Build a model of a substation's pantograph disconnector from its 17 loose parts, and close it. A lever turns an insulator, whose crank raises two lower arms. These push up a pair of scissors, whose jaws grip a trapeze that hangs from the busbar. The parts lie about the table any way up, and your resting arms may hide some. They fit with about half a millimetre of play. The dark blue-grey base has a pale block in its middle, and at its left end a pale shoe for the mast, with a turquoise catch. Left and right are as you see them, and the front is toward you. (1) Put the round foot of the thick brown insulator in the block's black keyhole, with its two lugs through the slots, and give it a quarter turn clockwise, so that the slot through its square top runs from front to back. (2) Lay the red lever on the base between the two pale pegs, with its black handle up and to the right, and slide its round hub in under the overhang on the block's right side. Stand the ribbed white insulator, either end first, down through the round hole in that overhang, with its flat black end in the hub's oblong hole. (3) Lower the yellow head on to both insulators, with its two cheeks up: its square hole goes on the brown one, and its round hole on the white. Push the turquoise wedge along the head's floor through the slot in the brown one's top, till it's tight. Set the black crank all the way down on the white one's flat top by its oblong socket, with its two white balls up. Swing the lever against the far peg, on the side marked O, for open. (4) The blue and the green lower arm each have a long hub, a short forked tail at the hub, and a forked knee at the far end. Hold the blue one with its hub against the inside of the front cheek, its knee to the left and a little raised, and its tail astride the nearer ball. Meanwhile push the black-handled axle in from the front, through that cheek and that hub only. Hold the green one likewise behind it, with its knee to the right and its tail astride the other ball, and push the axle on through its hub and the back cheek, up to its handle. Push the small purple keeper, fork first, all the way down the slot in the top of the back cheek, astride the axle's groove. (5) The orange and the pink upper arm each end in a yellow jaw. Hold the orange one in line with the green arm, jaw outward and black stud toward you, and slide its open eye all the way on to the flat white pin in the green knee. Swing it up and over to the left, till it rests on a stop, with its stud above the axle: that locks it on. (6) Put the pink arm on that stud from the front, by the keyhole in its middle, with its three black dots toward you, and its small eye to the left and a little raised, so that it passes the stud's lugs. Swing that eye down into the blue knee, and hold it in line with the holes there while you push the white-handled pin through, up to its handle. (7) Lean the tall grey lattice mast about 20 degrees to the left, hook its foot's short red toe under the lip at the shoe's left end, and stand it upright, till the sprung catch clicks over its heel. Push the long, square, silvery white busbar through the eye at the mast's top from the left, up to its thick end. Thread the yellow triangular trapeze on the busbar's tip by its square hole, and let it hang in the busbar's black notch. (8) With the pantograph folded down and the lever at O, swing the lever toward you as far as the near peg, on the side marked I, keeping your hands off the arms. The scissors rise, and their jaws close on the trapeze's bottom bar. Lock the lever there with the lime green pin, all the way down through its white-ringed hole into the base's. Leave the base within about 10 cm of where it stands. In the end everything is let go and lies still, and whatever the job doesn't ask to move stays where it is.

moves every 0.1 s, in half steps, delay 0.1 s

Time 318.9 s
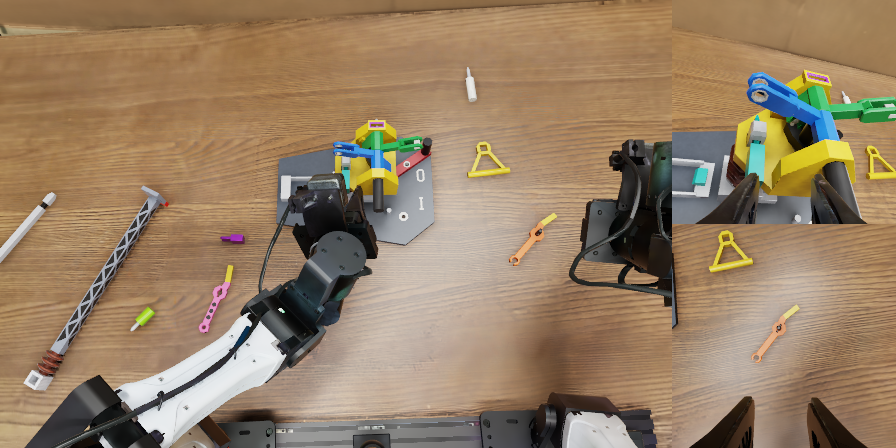C571 R575672309504590544600501490028 L498687328517534592595469494028

L465638446473498531500
L459628449474496528500
L463618460475496526500
L466614468474496524500
L465606475475496521500
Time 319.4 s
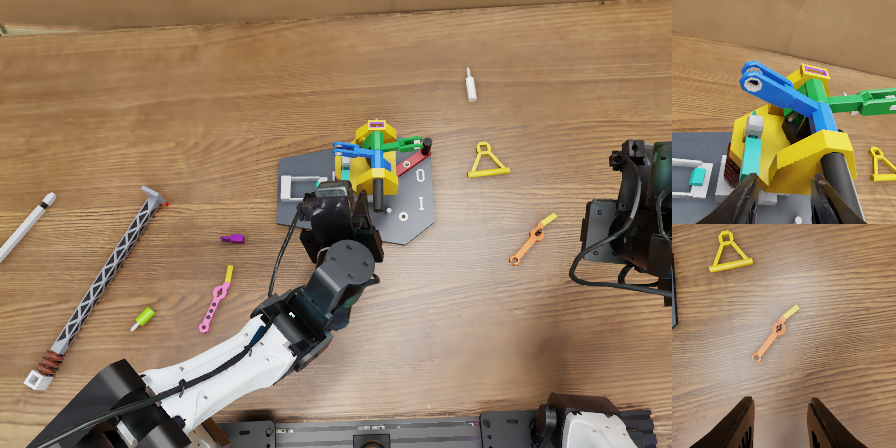C571 R575672309504590544600501490028 L499690327515533593596472494028

L468596480477496518500
L471588481479498517500
L472586483479498517500
L473586482477498516500
L476586483477498516500
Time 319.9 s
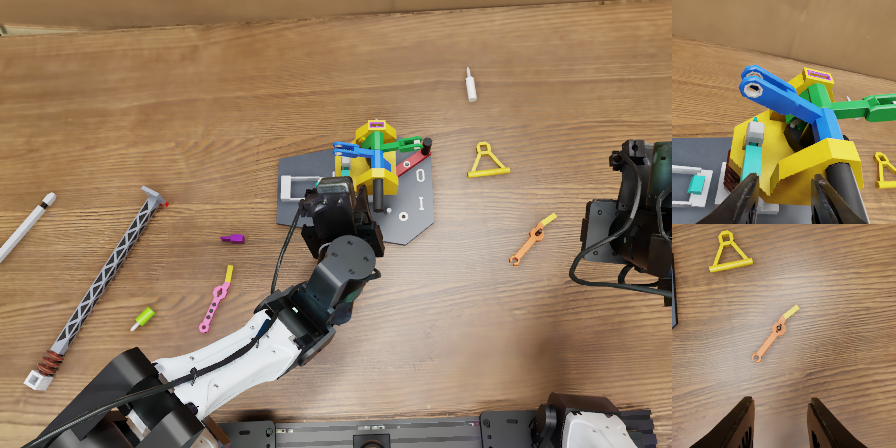C571 R575672309504590544600501490028 L499690330514531594596473495028

L476588478477498516500
L474594475475500517500
L472596471475500517500
L473594468475500517500
L475594468474500515500
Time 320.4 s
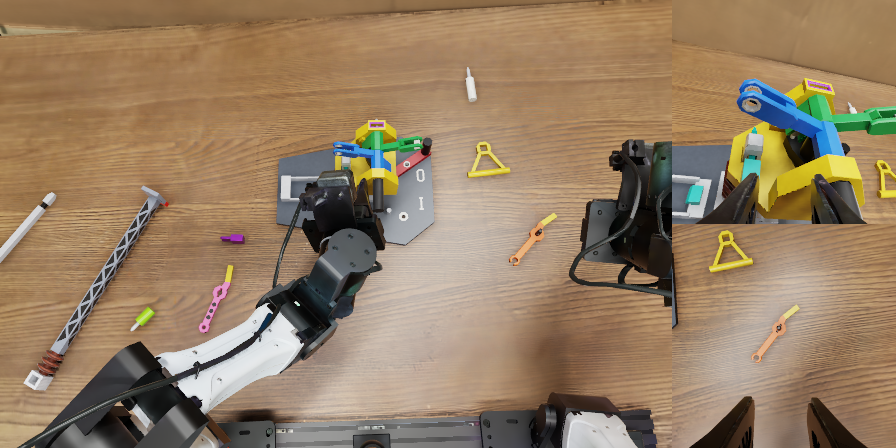C571 R575672309504590544600501490028 L499689331513530595596473496028

L475594468474500515500
L476586469478500513500
L479570470482500509500
L484552477486500507500
L491528487493500504500
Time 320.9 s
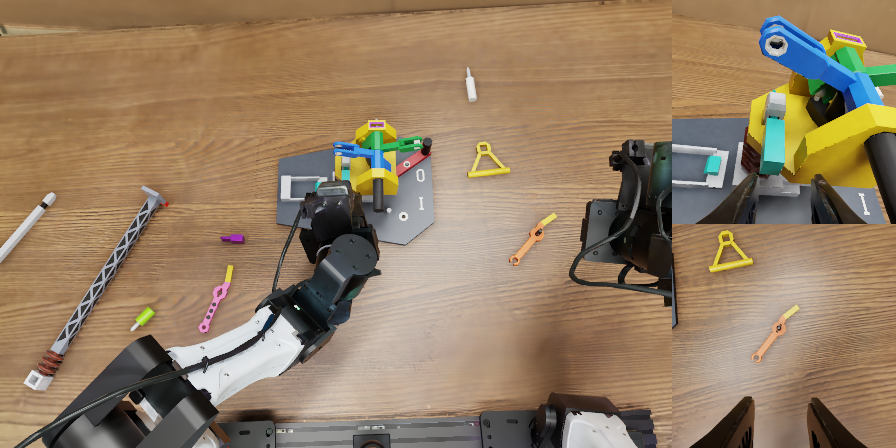C571 R575672309504590544600501490028 L497699329510539592598478498028

L497510495
L498506496
hold
hold
hold
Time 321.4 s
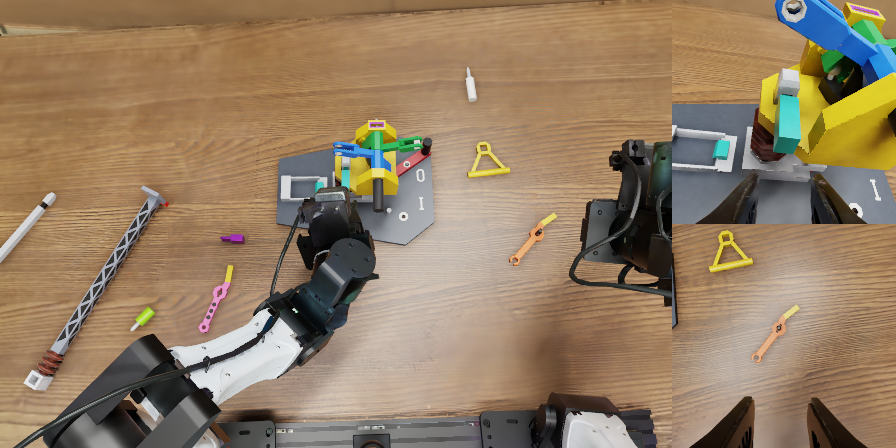C571 R575672309504590544600501490028 L496701327510541591598479499028

hold
hold
L501500506501500502478
L502500513501502502478
L504500518499502503492
L506494522
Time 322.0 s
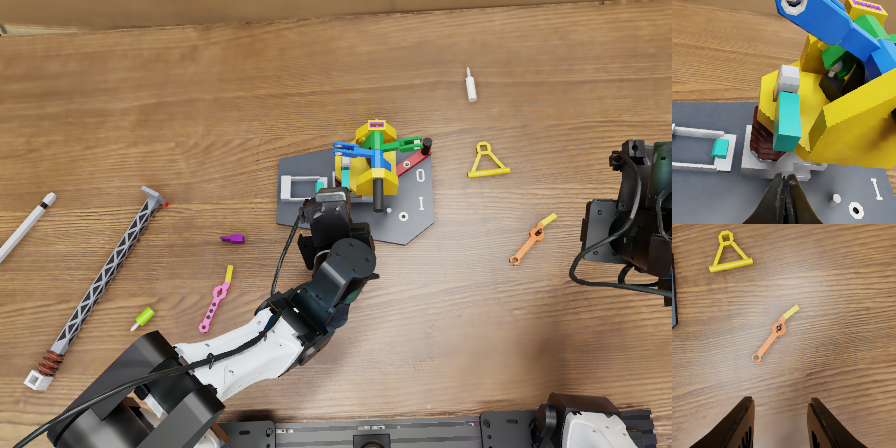C571 R575672309504589544600501490028 L496703328510542590598480499002

L508488521
L511480522
L510478524
L509478527
L509478527
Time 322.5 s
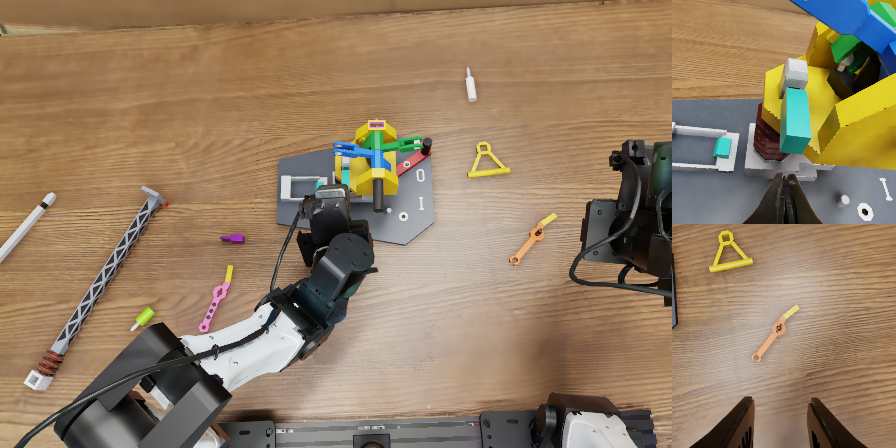C571 R575672309504589544600501490028 L495704329510543590598480499002

L511476528506500499500
L511474528508500498500
L510474524507500496500
L508474521505500497500
L510474520
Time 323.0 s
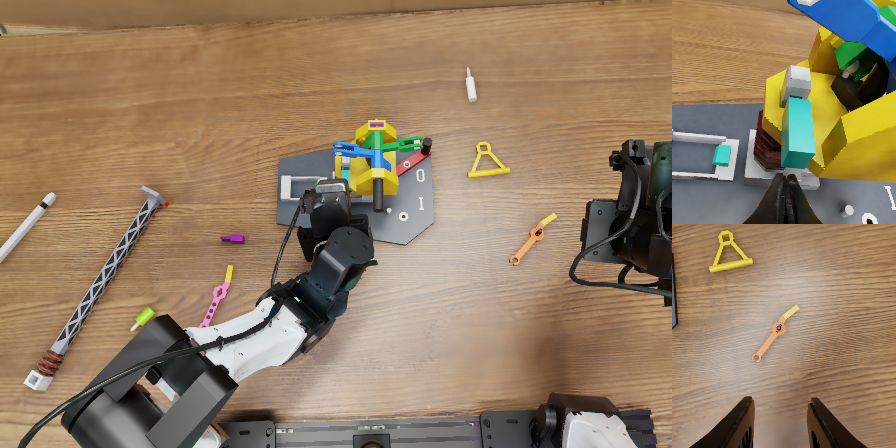C571 R575672309504589544600501490028 L495704331509543590598481499002

L511474517505500497500
L510476515
L510478515
L506482513
L505484511
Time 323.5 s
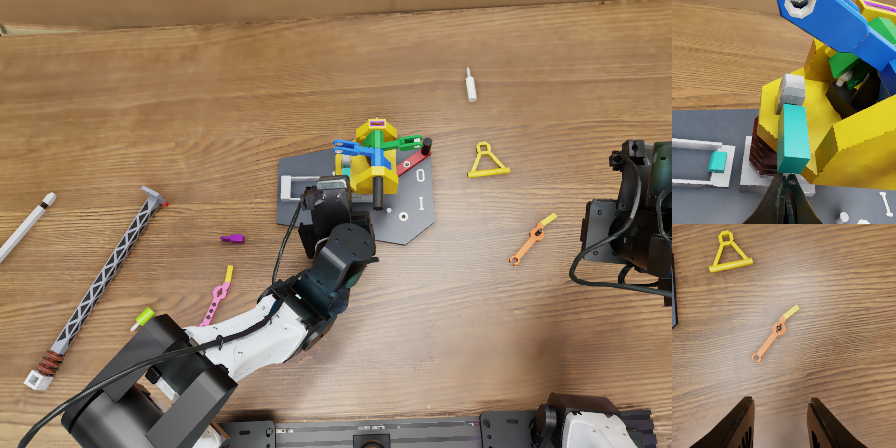C571 R575672309504589544600501490028 L496703332510543590598480499002

L504484509
L504486509
L504486507
L504486507
L504486507
L504486507
L504488507
L504488507
L504488507
L504488507
L503488505
L503488505
L503488505
L502496477502502499536
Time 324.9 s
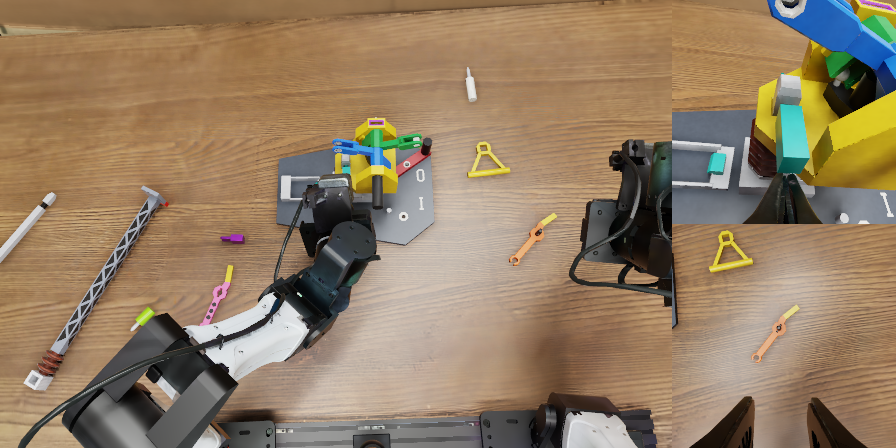C571 R575672309504589544600501490028 L496703332509543590598481499002

L500504449501502502536
L498506428497510508517
L497516408492518515500
L481530416485526525500
L470536430482530531500
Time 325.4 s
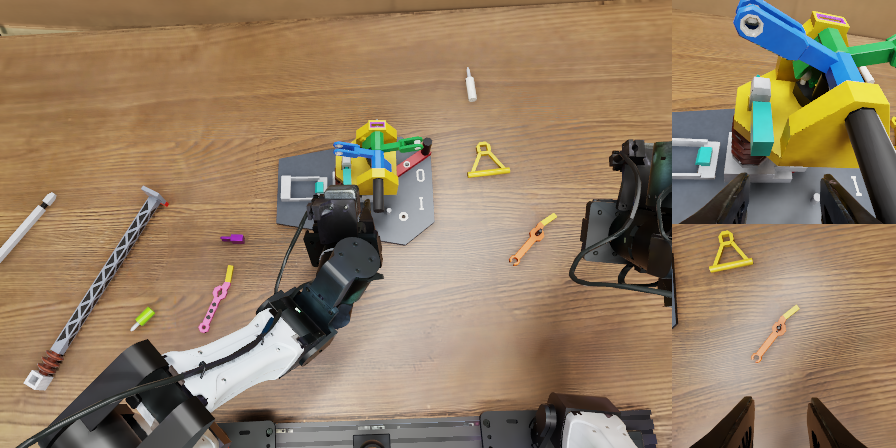C571 R575672309504589544600501490028 L499698326516541590598481492037

L471530445479534535500
L476522456479538535500
L478518464479540535500
L483508470482542531500
L484502477484542530500
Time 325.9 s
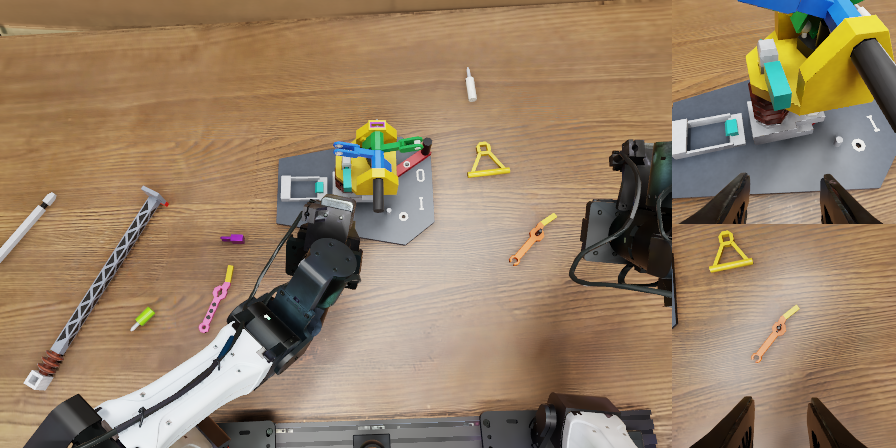C571 R575672309504589544600501490028 L493699320521556580597499475037

L482504477482544531500
L478510477480544532500
L478512477478544533500
L477516480478544533500
L476518483476542534500
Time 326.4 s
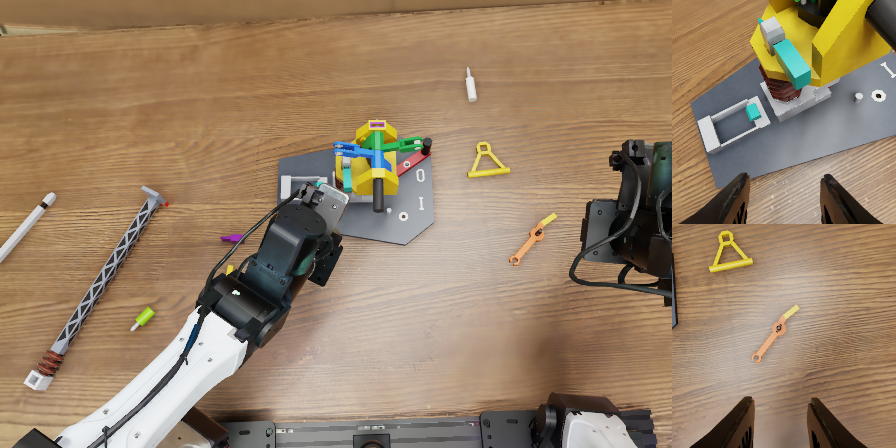C571 R575672309504589544600501490028 L486697319523570567588514455037

L474522484476542534500
L473528482475542535500
L472526483475542535500
L471524485474542533500
L469524486474540533500
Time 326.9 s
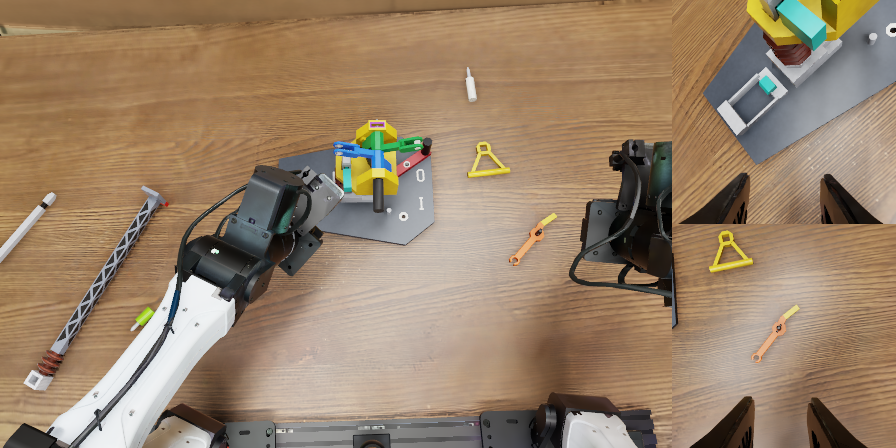C571 R575672309504589544600501490028 L479696320519584551572524435037

L469524486474540533500
L466524485474540533500
L464524486472538534500
L463524487472538534500
L463526487472538534500
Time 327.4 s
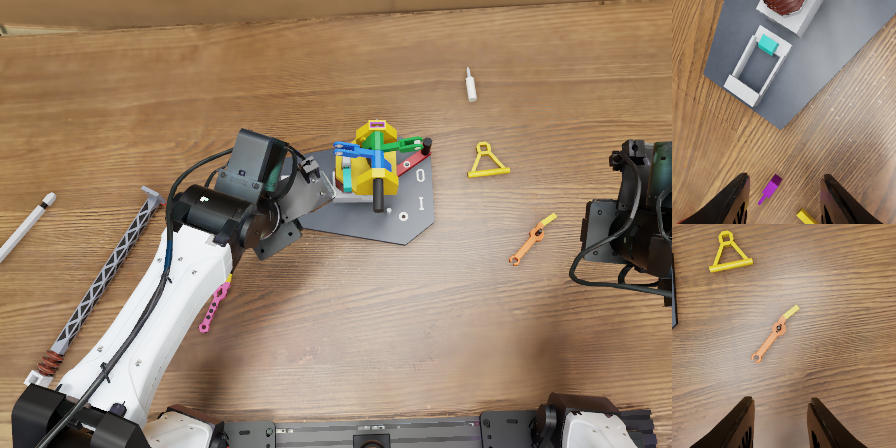C571 R575672309504589544600501490028 L471696322509594534550525417037

L461526488472538534500
L458526487471536536500
L456528488471536536500
L455528486469536537500
L455532484469534537500
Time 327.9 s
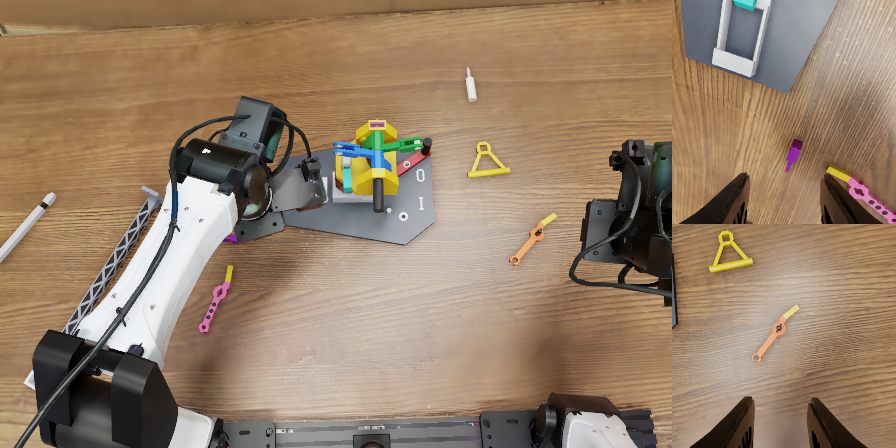C571 R575672309504589544600501490028 L465697323496598519526519405037

L457532485468534536500
L468538480468534534500
L477544476468532531500
L481546474474524524500
L483542475481514516500
